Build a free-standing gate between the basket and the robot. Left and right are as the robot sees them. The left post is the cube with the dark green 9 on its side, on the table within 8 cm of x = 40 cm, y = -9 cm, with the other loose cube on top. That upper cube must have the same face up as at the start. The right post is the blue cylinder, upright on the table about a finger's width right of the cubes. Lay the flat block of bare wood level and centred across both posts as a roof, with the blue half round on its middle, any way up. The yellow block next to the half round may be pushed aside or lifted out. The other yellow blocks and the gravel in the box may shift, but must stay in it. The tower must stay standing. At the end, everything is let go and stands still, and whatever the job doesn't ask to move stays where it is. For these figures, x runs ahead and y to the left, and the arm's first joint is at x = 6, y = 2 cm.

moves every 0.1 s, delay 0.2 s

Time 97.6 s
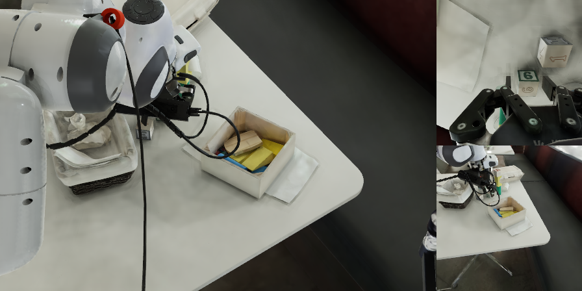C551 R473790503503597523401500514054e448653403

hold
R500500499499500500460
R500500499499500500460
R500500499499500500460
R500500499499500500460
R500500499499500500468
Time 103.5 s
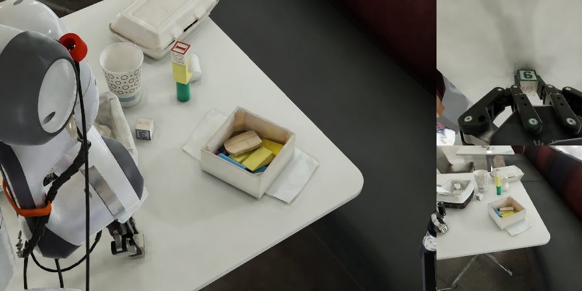C551 R465790423524597500488503599029e441628372

R491505501502500502490
R491505501502500502490
R491505500
R492505499
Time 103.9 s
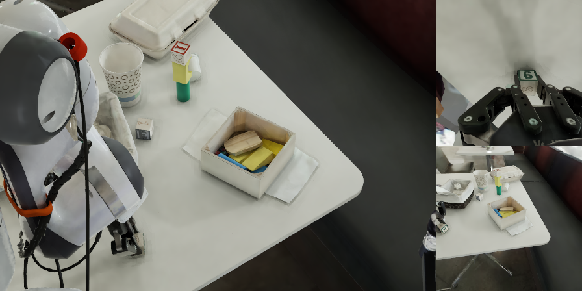C551 R465790424524597501488502599029e441628372

R493504499
R493504499
R493504499
R493504499
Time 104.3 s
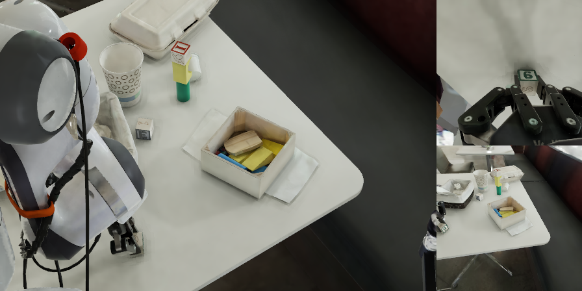C551 R464790424524597502488501599029e441628372

R493504499
R493504499
R493504499
R493504499
R493504499
R493504499500500502524
R493504499500500502524
R493504499500500502524
R494503499500500501516
R496500500501501501508
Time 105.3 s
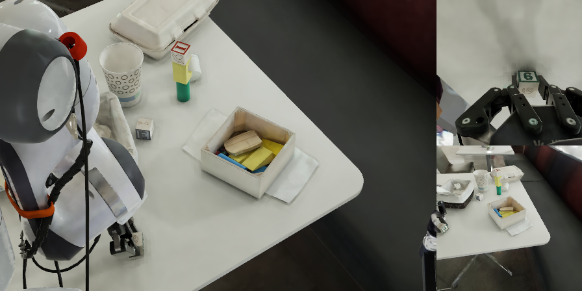C551 R464791424523597502487501599045e441628373

R498498501
R499497501
R500498500
R500498500
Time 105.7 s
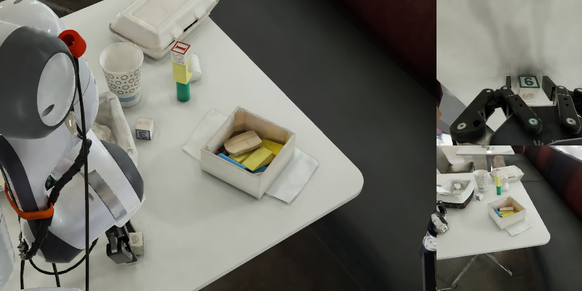C551 R463791424522598502488501599053e441629374

R500498500
R500498500
R500498500
R499475501
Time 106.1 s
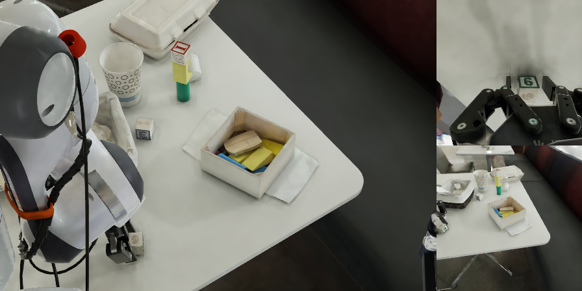C551 R463791424522598502488500599053e441628372

R499452501
R510441512499501503500
R522438520498502506500
R529449523498502508500
R532462524498501508500
